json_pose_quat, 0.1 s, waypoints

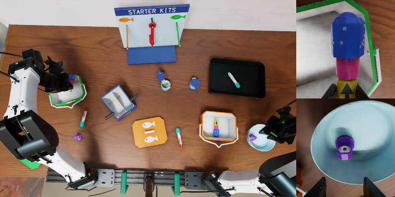R 201 -481 100, -14 11 -98, -61 -80 0, 31. L 387 372 96, 10 -23 -97, 14 -96 24, 15. Camera 145 6 874, 25 1 -97, 3 -100 0
{"right": {"position": [0.201, -0.481, 0.100], "rotation": [0.028, -0.944, 0.319, 0.084], "gripper": 0.031}, "left": {"position": [0.387, 0.372, 0.096], "rotation": [0.118, 0.989, 0.078, 0.040], "gripper": 0.015}}

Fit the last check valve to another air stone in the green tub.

{"right": {"position": [0.200, -0.480, 0.099], "rotation": [0.035, -0.943, 0.319, 0.082], "gripper": 0.030}, "left": {"position": [0.379, 0.368, 0.074], "rotation": [0.123, 0.989, 0.073, 0.026], "gripper": 0.000}}
